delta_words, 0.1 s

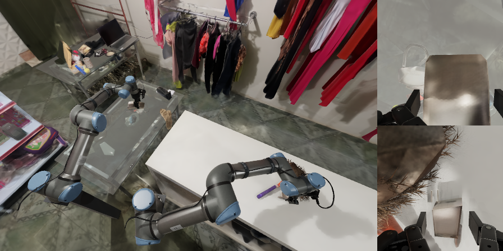R 628 1131 261, 0 100 0, -15 0 -99, 56. L -480 1194 1103, 0 100 0, 3 0 -100, 88. Camera 1163, 0 81 58, 100 0 0

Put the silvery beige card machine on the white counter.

R left 1 down 6 tipaway 0 close 1 L left 3 down 6 tipaway 0
